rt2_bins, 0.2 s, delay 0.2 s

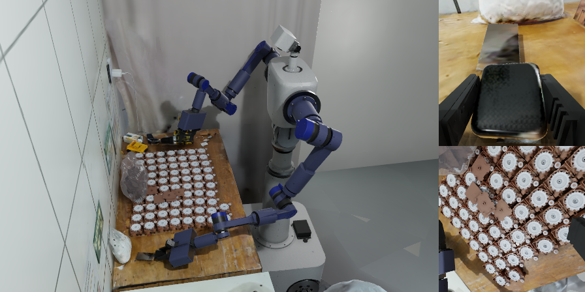R 502 47 259, 35 20 -92, -60 -70 -38, 81. L 634 534 25, 88 -15 -45, -18 -98 -1, 39. Camera 515 1619 1291, -9 -82 -56, -99 11 0

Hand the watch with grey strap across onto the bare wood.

0 128 128 128 128 128 128 1 128 128 126 128 128 128 255
